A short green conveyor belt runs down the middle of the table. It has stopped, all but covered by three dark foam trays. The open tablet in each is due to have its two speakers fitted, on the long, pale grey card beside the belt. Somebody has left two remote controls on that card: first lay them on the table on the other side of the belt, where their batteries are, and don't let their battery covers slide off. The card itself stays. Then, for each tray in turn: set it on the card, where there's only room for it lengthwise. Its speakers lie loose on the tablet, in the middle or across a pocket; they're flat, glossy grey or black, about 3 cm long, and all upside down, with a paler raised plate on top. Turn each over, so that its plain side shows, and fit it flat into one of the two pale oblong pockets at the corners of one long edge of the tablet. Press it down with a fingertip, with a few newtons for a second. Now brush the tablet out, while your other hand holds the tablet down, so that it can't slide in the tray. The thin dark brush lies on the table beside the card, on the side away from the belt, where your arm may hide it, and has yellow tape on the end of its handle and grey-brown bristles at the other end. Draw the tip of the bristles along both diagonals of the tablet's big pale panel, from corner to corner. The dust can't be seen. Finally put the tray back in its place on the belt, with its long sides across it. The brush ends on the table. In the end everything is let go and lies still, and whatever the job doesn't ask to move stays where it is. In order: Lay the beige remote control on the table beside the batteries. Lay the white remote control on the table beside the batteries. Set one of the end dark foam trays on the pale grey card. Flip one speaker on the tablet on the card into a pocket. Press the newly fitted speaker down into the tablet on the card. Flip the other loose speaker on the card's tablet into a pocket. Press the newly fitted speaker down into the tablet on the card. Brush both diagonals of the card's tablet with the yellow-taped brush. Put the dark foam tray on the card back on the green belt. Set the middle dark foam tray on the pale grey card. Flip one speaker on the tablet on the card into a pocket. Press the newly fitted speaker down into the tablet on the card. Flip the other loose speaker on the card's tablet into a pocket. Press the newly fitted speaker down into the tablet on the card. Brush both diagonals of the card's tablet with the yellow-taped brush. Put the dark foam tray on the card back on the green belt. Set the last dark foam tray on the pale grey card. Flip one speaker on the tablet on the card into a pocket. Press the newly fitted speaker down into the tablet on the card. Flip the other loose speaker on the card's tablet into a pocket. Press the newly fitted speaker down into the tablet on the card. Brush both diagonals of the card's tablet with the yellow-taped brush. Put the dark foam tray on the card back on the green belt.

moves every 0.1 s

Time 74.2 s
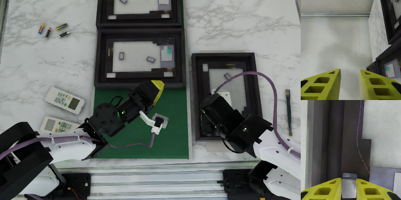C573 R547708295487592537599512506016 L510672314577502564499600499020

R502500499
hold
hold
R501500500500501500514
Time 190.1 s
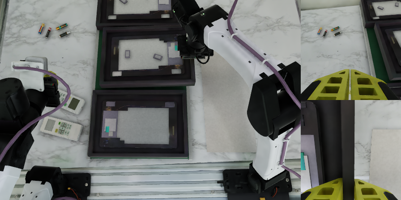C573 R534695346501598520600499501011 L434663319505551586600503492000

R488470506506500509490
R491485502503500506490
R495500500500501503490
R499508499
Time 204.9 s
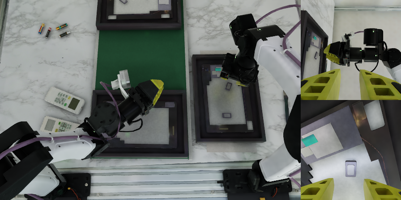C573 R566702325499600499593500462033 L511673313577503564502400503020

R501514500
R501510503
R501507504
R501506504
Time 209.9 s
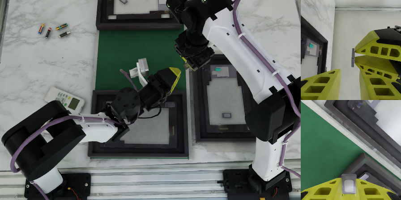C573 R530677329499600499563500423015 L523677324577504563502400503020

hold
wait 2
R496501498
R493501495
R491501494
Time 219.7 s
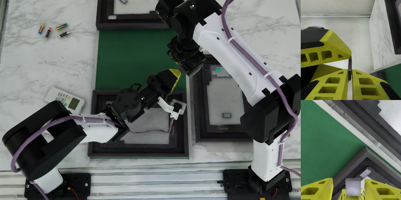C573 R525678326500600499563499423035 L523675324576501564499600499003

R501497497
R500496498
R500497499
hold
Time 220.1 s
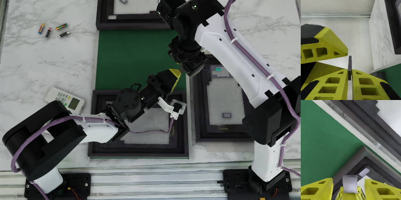C573 R526677326500600499564500423035 L523675324576501564499600499003

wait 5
R500501501
R500502501
hold
hold
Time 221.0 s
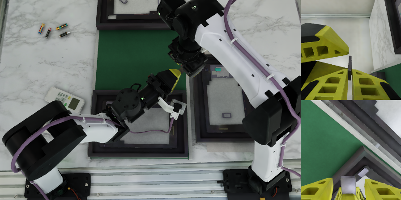C573 R526677325500600499564499423035 L523675324576501564499600499003

hold
hold
R500500501500500501474
R500500501500500501474
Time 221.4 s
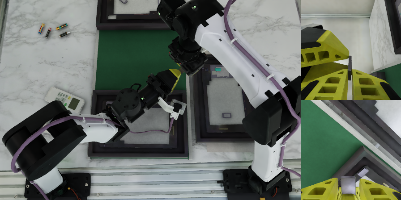C573 R526677325500600499564499423020 L523675324577501564499600499003

R499500501500500501486
R500500501500500500495
R500500501500500500495
R500500501500500500495
R500500501500500500504
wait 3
L499500501500500500518
L499500501500500500518
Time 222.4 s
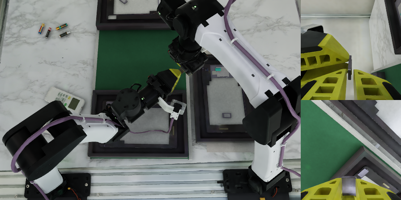C573 R526677326500600499564499423015 L523675324577501564499600499013

L500500500500500500513
hold
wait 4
R511501509500499500500 L493498495
R523502517501498500500 L487497490
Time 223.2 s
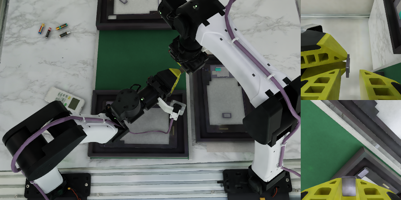C573 R527677327500600499564499423015 L522677323577503564498600498020

R545509523504488496500 L481494485
R560516524507477493500 L479482484
R569521520511466489500 L478472483503500496500
R571518521515459488500 L478472483504500496500
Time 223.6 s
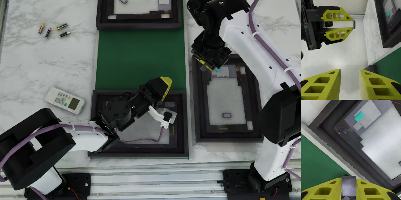C573 R546684331505600500576496436015 L516677317577505564496600497020

R569515525519455488500 L480477485503500497500
R568515529521453488500 L484485488
R566518530521454487500 L490489493
R564519532520455486500 L495492497
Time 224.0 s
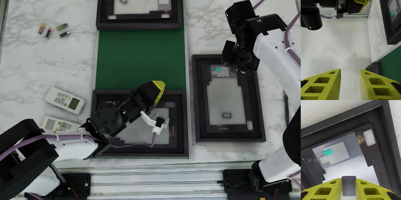C573 R569692333510598515595495470015 L511674314577502564498600499020

R546521530518463488500 L497493499
R529523529516472491500 L498494499
R513521524513481493500 L498494499
R504518520511488496500 L498494499
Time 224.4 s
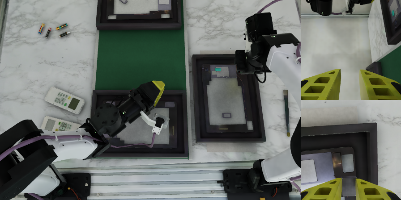C573 R579701337511596525599490494015 L511673314577502564499600499020

R501510517510494497500 L499495499
R501505514508497498500
R502503510506499499500
R502502508504500499500
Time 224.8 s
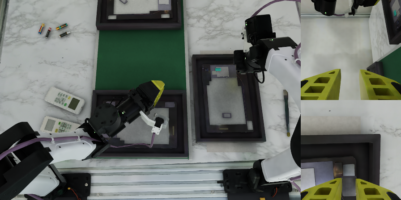C573 R579702339511595530599490498015 L511672313577502564499600499020

R502503505503500499500
R502503505503500499500
R502504504
R502503502
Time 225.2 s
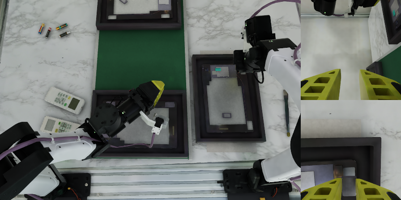C573 R579703340510594532599490498015 L511672313577502564498600499020

R502501502
R502500501
hold
hold
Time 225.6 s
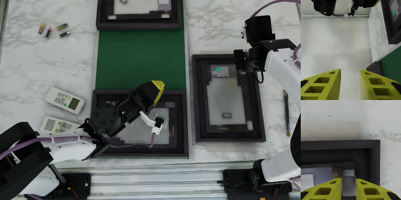C573 R579703341511594533599489498015 L511672313577502564498600499020

hold
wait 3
R501505500500501499509
R502509502
R503509503501501499500
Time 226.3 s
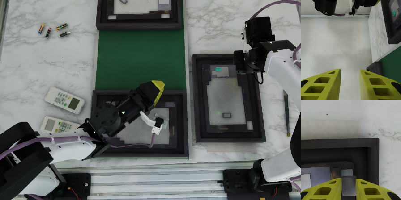C573 R580704340512594533599488497016 L511672313577502564498600499020

R502510504
R502511504501501499500
R501511504
R501511504
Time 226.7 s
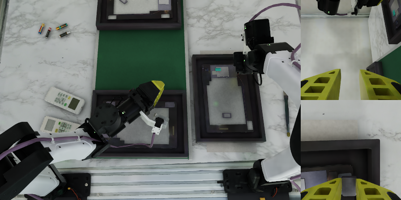C573 R581706341513593534599487497016 L511672313577502564498600499020

R500511503
R500508502
R500506502
R500504502
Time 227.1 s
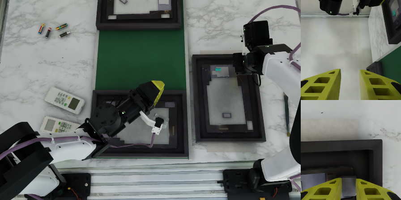C573 R581708341513593534599487497016 L511672313577502564498600499020

R500504502
R500504501
R500504501
R500504501
R499503501
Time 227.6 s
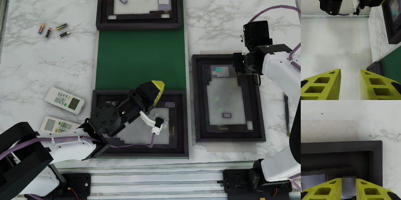C573 R581708341513593534599487497016 L511672313577502564498600499020

R500502501
R500502500
hold
hold
R497501499
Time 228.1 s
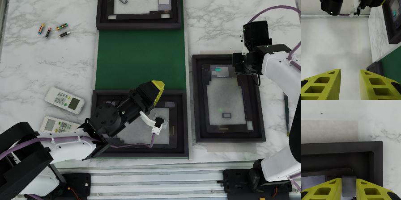C573 R581708341513593534599487497016 L511672313577502564498600499020

R496500498
R494500496
R493500495
R494500494
R494500492
R494500490
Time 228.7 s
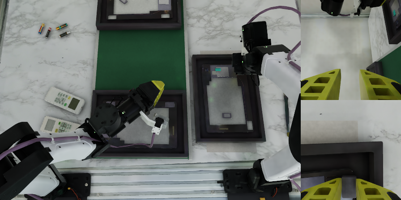C573 R581709342515593535599486496016 L511672313577502564498600499020

R494499488
R494499488
R494498488
R494497488
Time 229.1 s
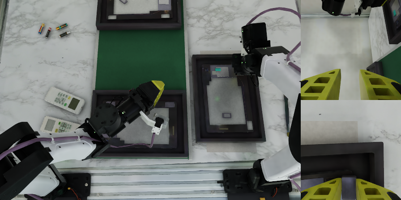C573 R581709342515592536599486496016 L511672313577502564498600499020

R494497488
R494497488
R494497488
R494497488
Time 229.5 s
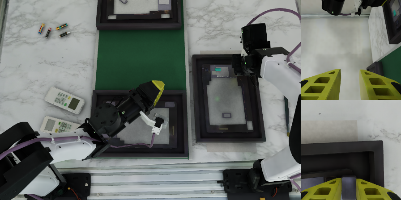C573 R581709341515592536599486495016 L511672313577502564498600499020

R494497490
R495498492
R496498496
R498499498
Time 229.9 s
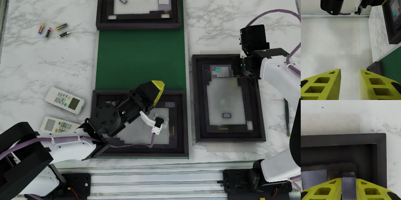C573 R580709339515592535599486495016 L511672313577502564498600499020

R499499499
hold
hold
hold
hold
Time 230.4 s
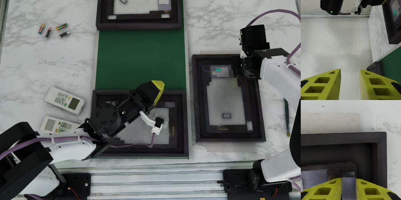C573 R580709339515593535599486495016 L511672313577502564498600499020

R500499500500500500514
R500499500501500500506
R500499502
R500499505
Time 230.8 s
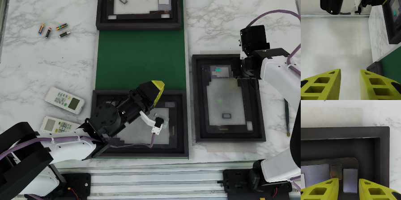C573 R579709338513594533599487496022 L511672313577502564498600499020

R501499505
R501499505
R501499504
R501499504
R501499504
R502495504499500501511
R502491503495500502511
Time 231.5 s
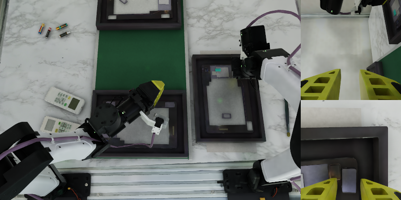C573 R579708337514594533599487496029 L511672313577502564498600499020

R503491502486499506507
R504494502478497510500
R506502498473497511500
R506510488469495511500
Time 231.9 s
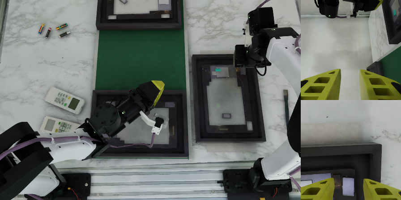C573 R580704343507597524600494497032 L511672313577502564498600499020

R502511481475495508500
R500508482482495506500
R500505484488496504500
R501504491492497503500
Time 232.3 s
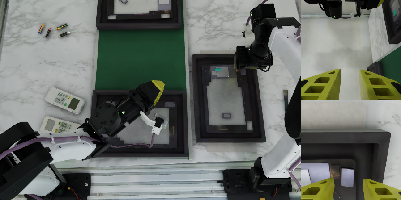C573 R580706338501600507600499500032 L511672313577502564498600499020

R502503496494498502500
R503503498495499502500
R503504498496499501500
R502503498497499501500
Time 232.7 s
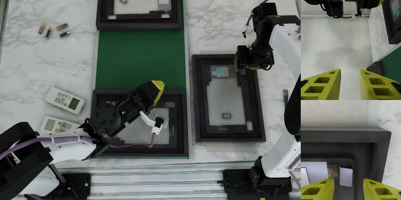C573 R580706338500600504600500501032 L511672313577502564498600499020

R500502498
hold
hold
hold
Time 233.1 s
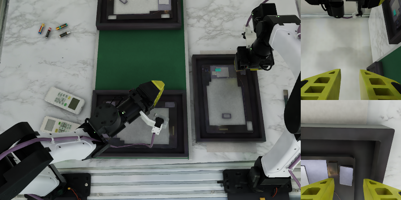C573 R580707337499600502600501502032 L511672313577502564498600499020

R500486503500502499489
R499473505498504499489
R498474505498505499493
R497483501496506499500
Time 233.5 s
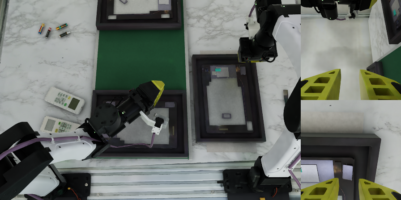C573 R580699341499600505600501501022 L511672313577502564498600499020

R497504492494505500500
R498516491494505500500
R499515493496504499500
R499512494498503499500
